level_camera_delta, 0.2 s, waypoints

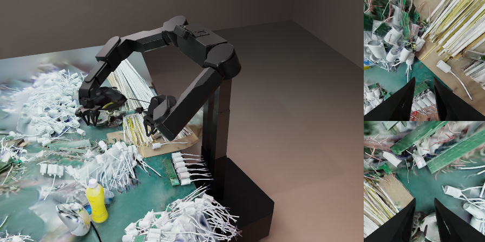R -465 1128 1625, 5 97 -22, -93 12 34, 38. L -151 1098 1499, -26 94 -20, 49 31 81, 37. Base. Camera 1217, 0 56 83, 100 0 0

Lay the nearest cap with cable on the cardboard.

R499500479494487504501 L487490498492517502501 B500500500
